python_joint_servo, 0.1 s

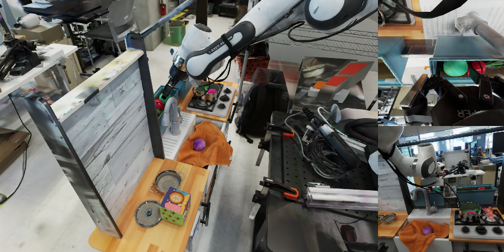R joints -28 69 19 -68 -13 160 -16, 822 -194 323, 44 4 -89, -5 100 3, 71. Camera 437 581 883, 25 -71 -66, -94 -34 1
arm.servo_j([-0.494, 1.205, 0.340, -1.182, -0.222, 2.793, -0.282])
arm.gripper.move(0.071)

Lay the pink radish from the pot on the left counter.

arm.servo_j([-0.522, 0.973, 0.288, -1.488, -0.252, 2.907, -0.255])
